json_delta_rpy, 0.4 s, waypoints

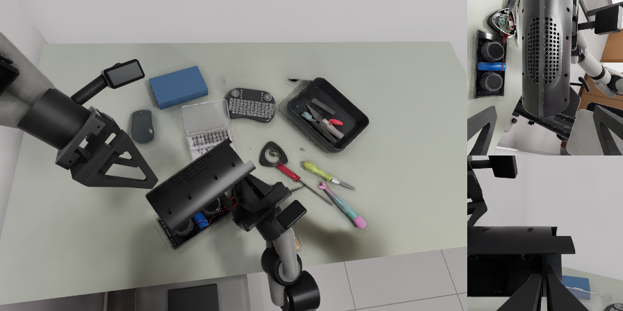R 421 -126 200, 79 51 34, 55 -84 0, 4. L 408 15 267, -37 -66 -65, -57 -39 72, 90. Camera 294 -71 607, 34 -13 -93, -10 -99 10

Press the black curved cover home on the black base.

{"right": {"position": {"x": -0.9, "y": -0.9, "z": 4.6}, "rotation": {"roll": 1.7, "pitch": -2.7, "yaw": 0.5}, "grip": 0.00}, "left": {"position": {"x": -3.3, "y": -10.4, "z": -7.0}, "rotation": {"roll": -0.5, "pitch": 0.3, "yaw": 0.0}, "grip": 0.99}}
